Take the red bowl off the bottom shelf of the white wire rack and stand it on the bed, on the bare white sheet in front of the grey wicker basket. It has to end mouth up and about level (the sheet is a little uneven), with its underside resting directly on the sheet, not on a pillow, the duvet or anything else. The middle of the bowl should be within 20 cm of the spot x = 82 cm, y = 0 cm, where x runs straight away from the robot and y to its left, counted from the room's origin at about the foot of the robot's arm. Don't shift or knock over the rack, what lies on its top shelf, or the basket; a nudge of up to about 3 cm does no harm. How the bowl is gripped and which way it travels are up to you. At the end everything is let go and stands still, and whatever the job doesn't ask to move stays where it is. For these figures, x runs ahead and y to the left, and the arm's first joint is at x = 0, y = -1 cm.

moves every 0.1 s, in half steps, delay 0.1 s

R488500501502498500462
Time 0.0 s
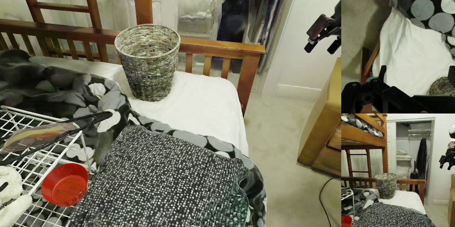C544 R604600411477597507406479474088e634524287

R478500501502496500462
R444500505506488502465
R414500508510482503475
R374500506514474505484
R348502506516466507493
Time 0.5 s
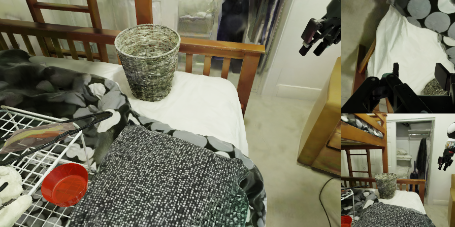C544 R594599411476597509408480466049e633524288

R332504499518462509500
R326506495520460509500
R327510485520460509500
R328510475520460509500
R332514462520460509500
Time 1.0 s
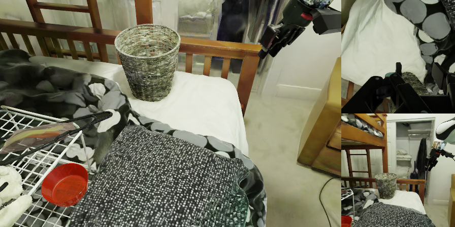C544 R561600408469594513420481443049e631524291

R335514454520460509500
R339518442522460509500
R344520434522460509500
R350524421520460509500
R357526413520458509500
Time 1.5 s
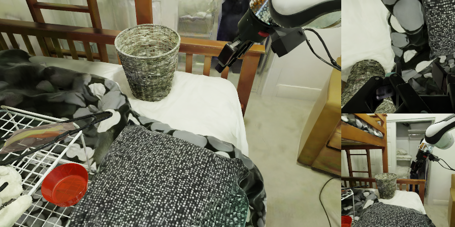C544 R529603396461590516438487423049e627524293

R363530405520458509500
R369534399522460509500
R374538392522460509500
R378542388522460509500
R380546388520460507500
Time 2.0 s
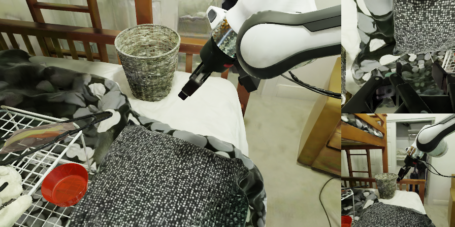C544 R503609375452586516460495408049e623524294

R382550388520460507500
R382554390520460509500
R382558392522460509500
R382562392522460509500
R380564394522460507500
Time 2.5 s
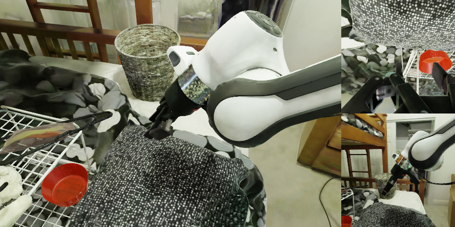C544 R482619351444582514485506401049e613525297

R379566398520460507500
R373564402520460509500
R376556418520464509500
R378552430518466507500
R393542447516472505500
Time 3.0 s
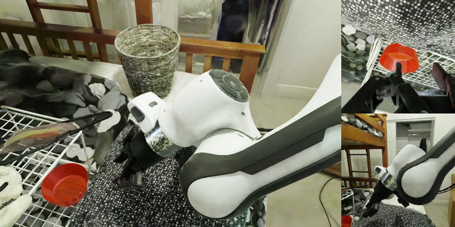C544 R463631330439579509508517402049e598529301

R406534461514478505500
R425520478510484505500
R441512489508490506500
R460504500506494506500
R470498506504496504500
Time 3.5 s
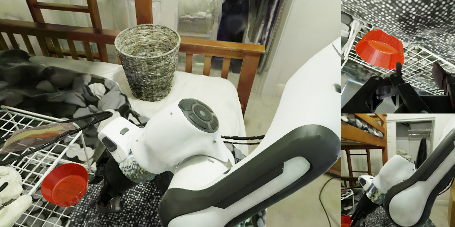C544 R452637323437577507517522404049e588533303

R478494507
R482492507
R484494507
R486496507
R488498507
